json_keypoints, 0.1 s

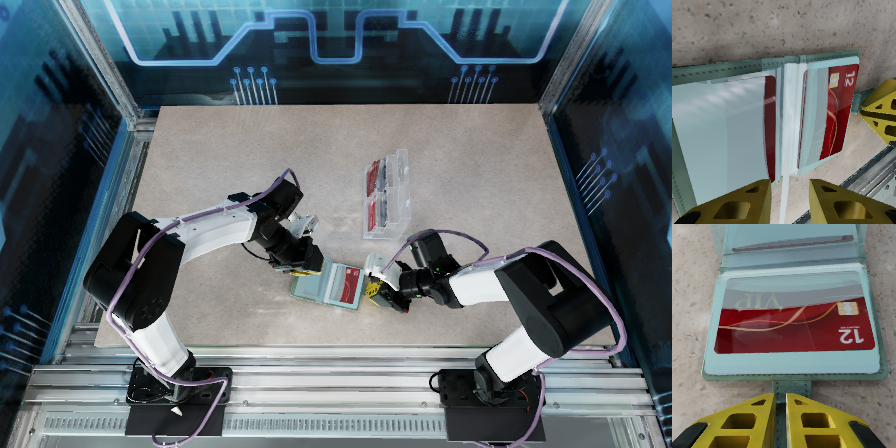R 201 -78 16, 12 75 -65, 98 -21 -6, 4. L 230 49 62, -13 -53 -84, -16 -82 54, 20. Camera -169 -12 933, 51 1 -86, 1 -100 -1
{"right": {"points": [186.9, -168.1, 94.9, 189.3, -76.0, 17.0, 212.9, -81.0, 15.6]}, "left": {"points": [245.8, 112.2, 162.2, 226.9, 32.5, 72.3, 233.0, 65.1, 50.8]}}

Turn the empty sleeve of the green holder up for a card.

{"right": {"points": [184.5, -170.0, 91.2, 187.2, -79.7, 11.3, 211.0, -84.9, 9.9]}, "left": {"points": [243.8, 96.3, 169.8, 223.9, 15.8, 80.6, 231.2, 49.9, 57.9]}}
